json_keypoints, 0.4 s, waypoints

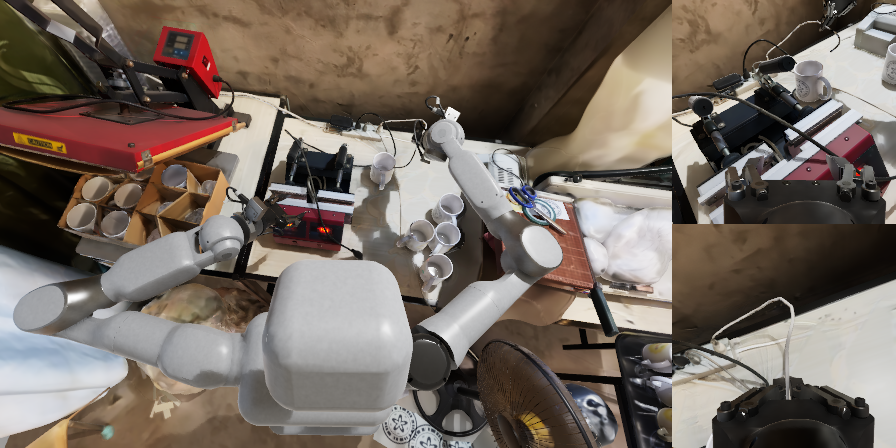R 705 -316 160, 55 1 -84, -35 -90 -24, 4. L 428 84 227, 60 -48 -64, -70 -71 -11, 70. Camera 11 -29 1108, 37 0 -93, 1 -100 1
{"right": {"points": [639.5, -317.4, 260.7, 709.3, -305.6, 163.1, 700.9, -327.1, 157.3]}, "left": {"points": [356.2, 142.4, 303.9, 396.4, 52.6, 222.0, 458.9, 116.0, 232.2]}}

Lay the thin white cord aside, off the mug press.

{"right": {"points": [644.8, -349.1, 198.7, 712.7, -341.7, 99.5, 710.2, -361.5, 98.3]}, "left": {"points": [334.0, 102.6, 314.6, 346.6, 26.5, 212.5, 424.7, 63.4, 233.3]}}
